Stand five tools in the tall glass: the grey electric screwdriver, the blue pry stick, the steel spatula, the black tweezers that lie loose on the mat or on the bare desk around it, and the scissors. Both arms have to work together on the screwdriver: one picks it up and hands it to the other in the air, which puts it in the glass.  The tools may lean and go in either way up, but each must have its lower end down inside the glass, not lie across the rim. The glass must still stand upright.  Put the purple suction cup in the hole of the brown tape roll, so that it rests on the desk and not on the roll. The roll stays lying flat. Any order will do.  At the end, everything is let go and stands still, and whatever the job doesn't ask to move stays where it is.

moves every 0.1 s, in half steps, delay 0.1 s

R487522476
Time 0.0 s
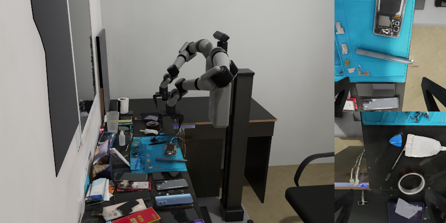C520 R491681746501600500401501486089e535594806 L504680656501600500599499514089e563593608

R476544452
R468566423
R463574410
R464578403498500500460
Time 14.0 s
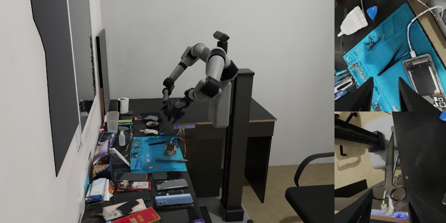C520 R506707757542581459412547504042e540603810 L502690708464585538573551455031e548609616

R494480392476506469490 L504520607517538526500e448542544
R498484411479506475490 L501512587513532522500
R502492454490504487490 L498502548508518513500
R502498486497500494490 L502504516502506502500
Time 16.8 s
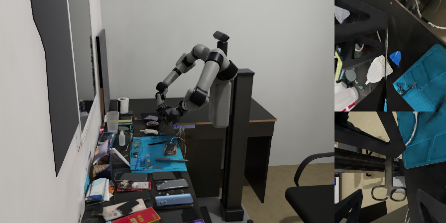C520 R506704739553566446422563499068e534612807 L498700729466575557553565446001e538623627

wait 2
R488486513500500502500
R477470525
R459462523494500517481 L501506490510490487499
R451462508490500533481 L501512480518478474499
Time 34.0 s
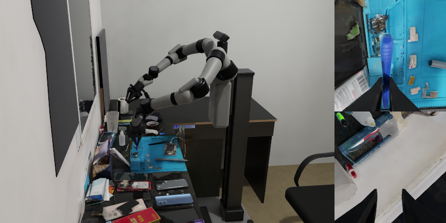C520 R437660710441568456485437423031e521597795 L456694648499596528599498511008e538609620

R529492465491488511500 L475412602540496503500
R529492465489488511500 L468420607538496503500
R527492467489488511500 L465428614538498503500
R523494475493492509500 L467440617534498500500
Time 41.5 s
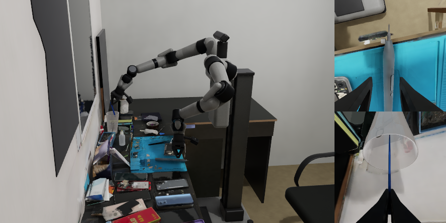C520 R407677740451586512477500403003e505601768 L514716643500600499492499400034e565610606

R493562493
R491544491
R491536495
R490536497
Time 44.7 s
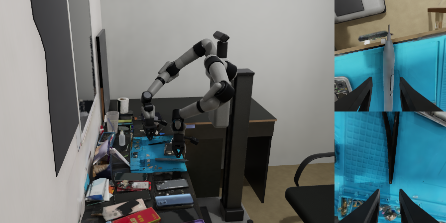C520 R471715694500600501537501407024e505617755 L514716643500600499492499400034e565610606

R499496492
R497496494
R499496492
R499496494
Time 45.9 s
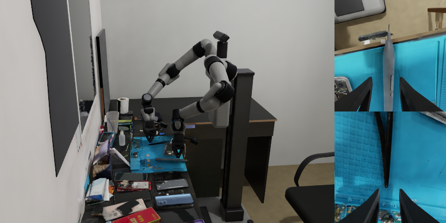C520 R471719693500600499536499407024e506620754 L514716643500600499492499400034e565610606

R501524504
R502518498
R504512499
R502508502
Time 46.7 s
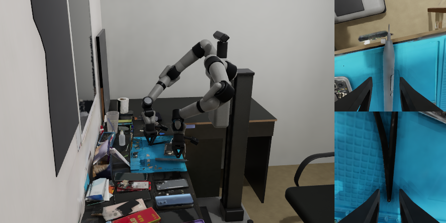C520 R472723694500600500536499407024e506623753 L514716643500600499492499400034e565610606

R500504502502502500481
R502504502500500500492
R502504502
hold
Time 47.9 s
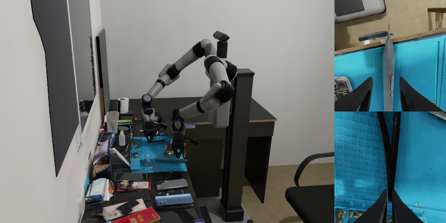C520 R471717694501600500535499406006e506619755 L514716643500600499492499400034e565610606

R465386524499506522500
R448378542497510536500
R432380558497512540500
R423384566497514540500
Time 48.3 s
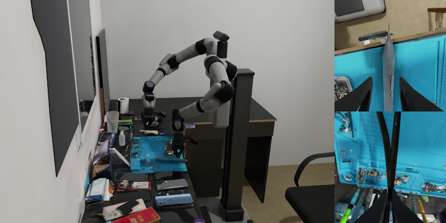C520 R464695696484599496531501405006e506605767 L514716643500600499492499400034e565610606

R417394566497514542500
R416400568497512542500
R413406567497512542500
R408410569495512542500
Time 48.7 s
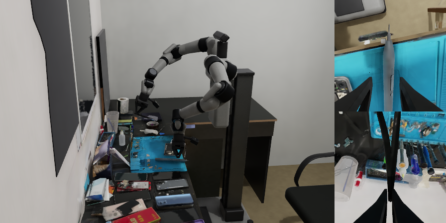C520 R448675709456590496520506402006e512593779 L514716643500600499492499400034e565610606

R404418570495512542500
R402422572495512542500
R396430569494512546500
R392434569494514548500
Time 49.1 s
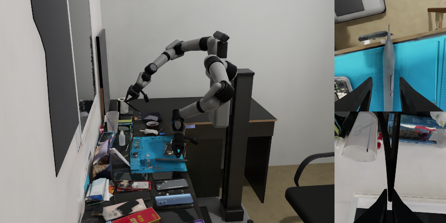C520 R429661722432573498510506401006e516588785 L514716643500600499492499400034e565610606

R390450570492514547500
R394470567492514547500
R413494549495514542500
R432510523496510534500
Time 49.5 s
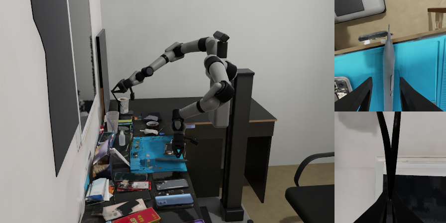C520 R406651738411545505496503400006e516593786 L514716643500600499492499400034e565610606

R466510496496502518500
R490500487497498506500
R497490492
R497486496
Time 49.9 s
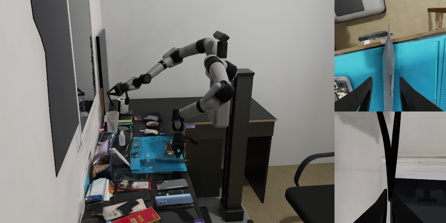C520 R400655740407536507493501400006e513600783 L514716643500600499492499400034e565610606

R497486496
R497486496
R496488497
R498492498
hold
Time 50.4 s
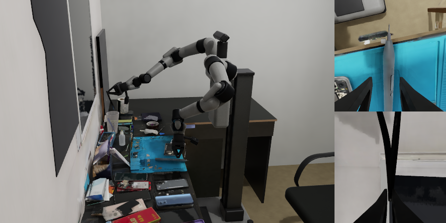C520 R400653739406535506493501400006e513599783 L514716643500600499492499400034e565610606

hold
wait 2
R504532499
R508566501
R514602502
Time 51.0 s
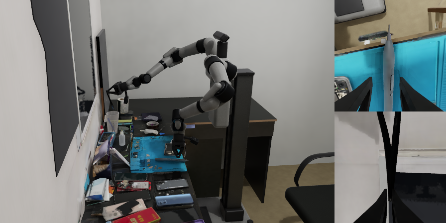C520 R399654739405532506494500400006e513601783 L514716643500600499492499400034e565610606

R516618502
R508604499
R501586496
R499564496
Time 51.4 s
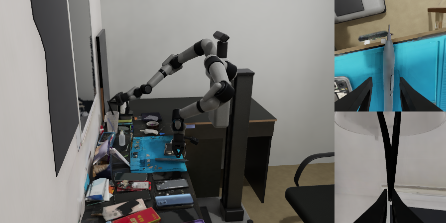C520 R401674740406534506494501400006e511612779 L514716643500600499492499400034e565610606

R494548497
R494544497
R494544501
R502536500501500496520
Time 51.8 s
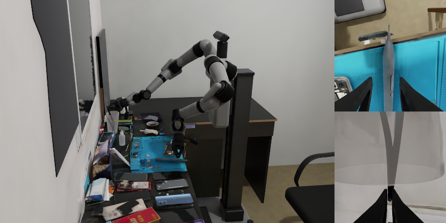C520 R399680739406533506494500400006e510617775 L514716643500600499492499400034e565610606

R506520501498500498520
R502508500500500498513
R501506504
R502506502
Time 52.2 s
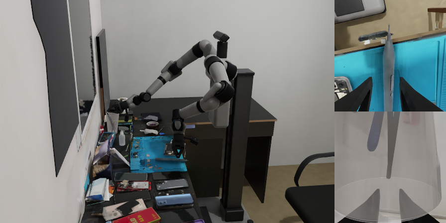C520 R399684739406534506494500400024e510619774 L514716643500600499492499400034e565610606

R502506502
R502506502
R502504502
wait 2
R500466500498500500500
R500428500
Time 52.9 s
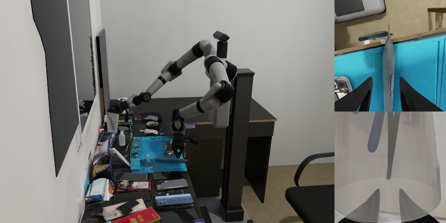C520 R399684739406535505494500400024e510618775 L514716643500600499492499400034e565610606

R523418509479516487500
R547438522461532475500
R581478531452538465500
R598504539452540465500
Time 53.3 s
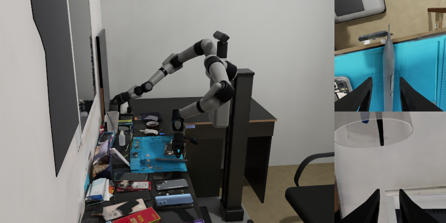C520 R407672738413548509481482404024e513608784 L514716643500600499492499400034e565610606

R607518544452540465500
R613528545450540465500
R619540546450540463500
R619544546452540463500
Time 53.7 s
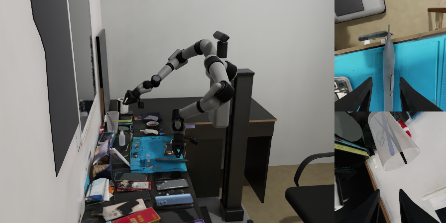C520 R429675744431572508449459424024e522604796 L514716643500600499492499400034e565610606

R617548544452540465500
R618548540450540465500
R618554540450540463500
R618556542452540463500
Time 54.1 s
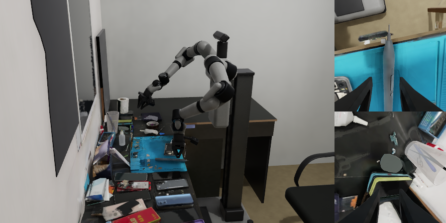C520 R456686751455589491418455464024e535600807 L514716643500600499492499400034e565610606

R614560539452538463500
R611562533452538463500
R599564531452540465500
R591566530452540465500
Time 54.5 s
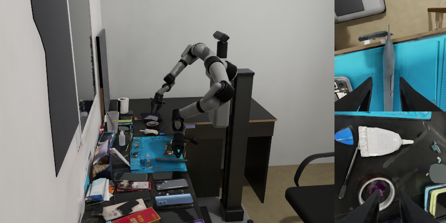C520 R475696755472591470405469496024e543598812 L514716643500600499492499400034e565610606

R567568531456536466500
R549568525460534468500
R523560511473522478500
R512560498484512486500
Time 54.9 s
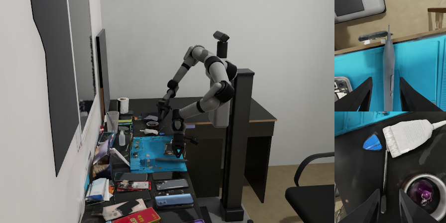C520 R487709760481584449404494526024e546601813 L514716643500600499492499400034e565610606

R501532490491504495500
R503510490
hold
hold
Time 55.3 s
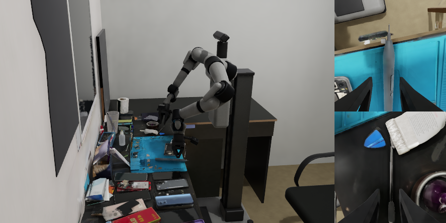C520 R488716759483582445404499529024e545607813 L514716643500600499492499400034e565610606

hold
R500516502 L500518498
R501534504 L503536494
R506538503 L503538494
R508532497 L506534501
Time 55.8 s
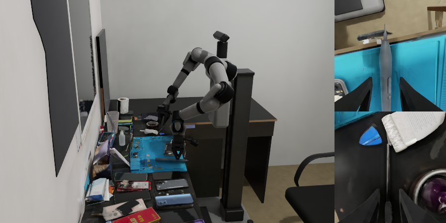C520 R488719760482582445405499530024e544609813 L514719642500600499492499400034e565612606

R500520498 L497522504
R498518502 L496516499
R500512500502500500494 L498510498502500500466
R502506500502500500494 L500508498500500500466
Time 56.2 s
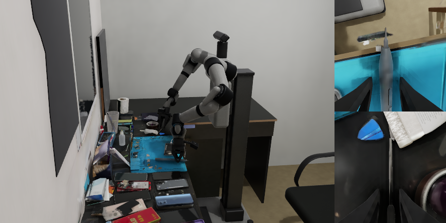C520 R488723760483581445405500530022e544613812 L514722642500600500491500400019e564615607

R502504498500498500478 L502506498500500500480
R502504500500498500482 L502506498500498498486
R500504500502500500494 L502506498500498498486
L503506496498500500486
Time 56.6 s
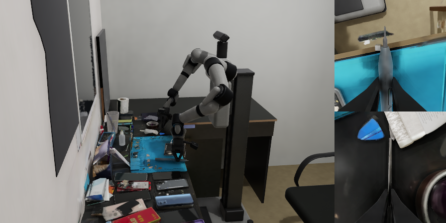C520 R488723760483581445404500530004e544613812 L514722642499600500491500400015e564615607

L504506499
L504504501
L504504501
L504504501
L502504500
L502504500
L504504501
L504504501
L504504501
L502504500
L504504501
R505500507 L499466504499502504490
R506496513 L495430505499504510490
R510494519 L459412535495512526490
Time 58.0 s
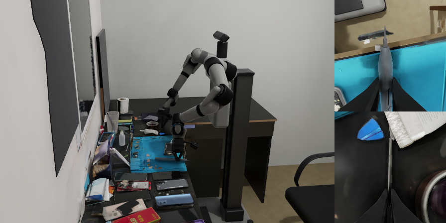C520 R488723760483582445404499529004e544612812 L516718644499600501490501401015e564613607

R512494528 L410412553490518543490
R515490526 L401424580492520543490
R517486524 L407432591495520538490
R513454522502498500497 L399434592495518538490
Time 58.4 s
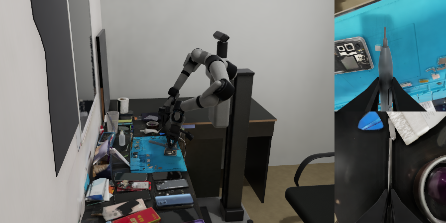C520 R489722764482582446404499529004e545609813 L501706654475597496481491402015e564609607

R508420513504496501497 L397432593495518538490
R473392503521484507497 L399434596495518538490
R444382499539474511497 L399432596495520538490
R422376482540468515497 L399432594495520540490
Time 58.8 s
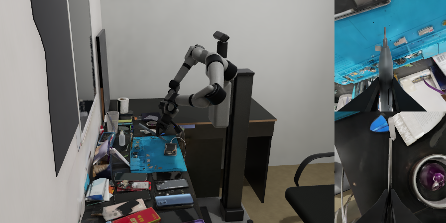C520 R489708766486588454403495522004e547598814 L481695671451587497473482405015e555615611

R417382475538470515497 L401434590495518540490
R408390476539472513497 L408436583493518537490
R408394466537470513497 L410434583493518537490
R403400459535470513497 L425440567494516531490
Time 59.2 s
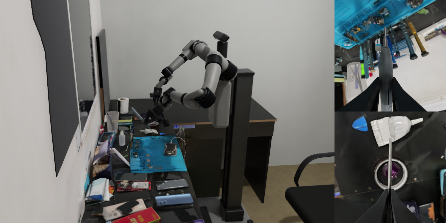C520 R473686764486597479401485498004e544591812 L462683688430571501468470410015e545622618

R403404459535470513497 L442450555495514526490
R397410458535470513497 L470470530498508516490
R392414464537472513497 L489484511499502506490e487476504
R388420459537470511497 L498492502e492470499
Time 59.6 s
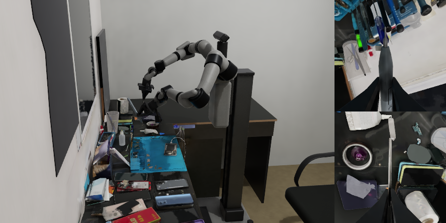C520 R454669757480598503405482473003e533594806 L453677697420560504467463413015e538623623

R387424453539468511497 L494488497
R383434454541468511497 L492484497
R381442452541466511497 L494488497
R383464452541466511497 L496492499
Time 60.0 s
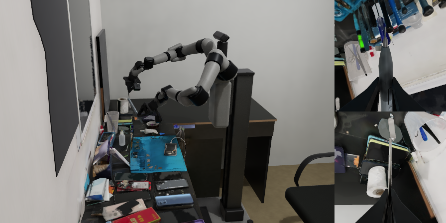C520 R427654750468590529417488446003e517596790 L453677697421561504467463413015e537620623

R383476452543466512497e438494389 L498494500
R408500460537470509497e453496399 L500496500e496480499
R428510462529474508500 Le494478499
R465510475516484504500
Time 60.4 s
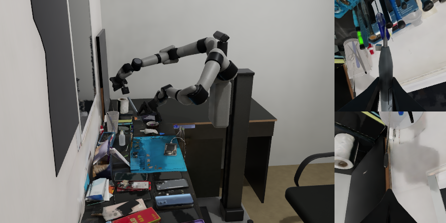C520 R408652745456579543428497431000e507596774 L453676697420560505467463413015e537619623

R491506491
L500500500
R500500500
hold
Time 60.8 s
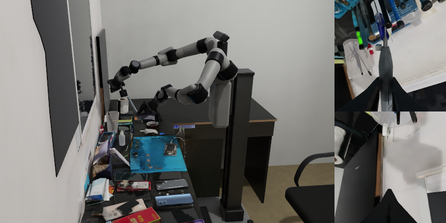C520 R406654743453577544431500428000e505598769 L453676697420560505467463413015e537618623

hold
hold
hold
hold
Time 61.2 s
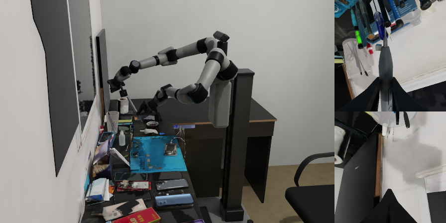C520 R405654743453576544431500427000e506598769 L452675697420560505467463413015e537618623

hold
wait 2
R494514497501484506514
R487530494500468512507
R484542498502456516508
